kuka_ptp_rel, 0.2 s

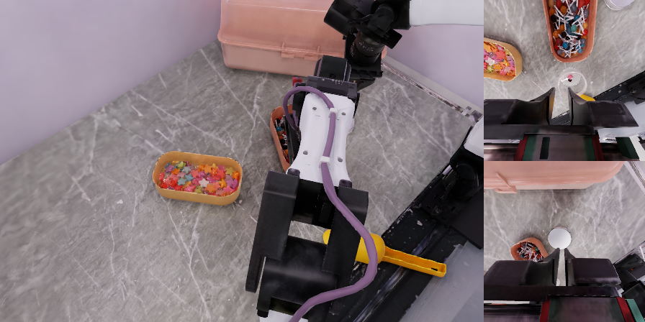R joints 11 89 68 -57 24 59, 303 -289 116, 28 -36 -89, -78 -62 0, 13. L joints -58 110 93 -53 -6 -19, 228 -43 111, 28 -23 -93, -61 -79 2, 31. Camera -4 345 742, 42 -40 -81, -68 -73 0

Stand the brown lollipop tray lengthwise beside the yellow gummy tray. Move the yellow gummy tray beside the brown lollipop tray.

R: PTP_REL {A1 8.91, A2 0.39, A3 -2.16, A4 2.39, A5 0.03, A6 0.19}
R: GRIP(30.4)
L: PTP_REL {A1 5.82, A2 0.29, A3 -0.90, A4 -0.90, A5 -4.26, A6 -10.99}
L: GRIP(33.0)
